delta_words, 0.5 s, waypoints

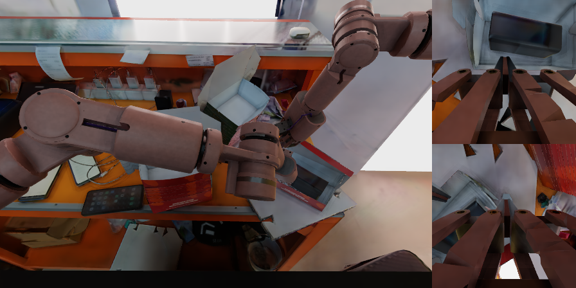R 188 440 421, -7 95 32, -21 -32 92, 0. L 189 489 332, 39 86 34, 80 -12 -59, 0. Base. Head 0 46. Camera 575, 0 72 69, 100 0 0

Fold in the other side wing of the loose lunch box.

R down 1 near 4 ccw 2 tipright 1 L tipaway 0 B500500500 E500499
